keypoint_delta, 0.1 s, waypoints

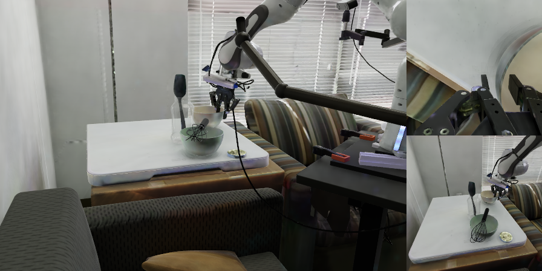R 79 346 1476, -13 99 8, -83 -16 53, 32. Camera 405, 0 28 96, 100 -1 0

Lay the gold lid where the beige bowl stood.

R507463484532507480465494521
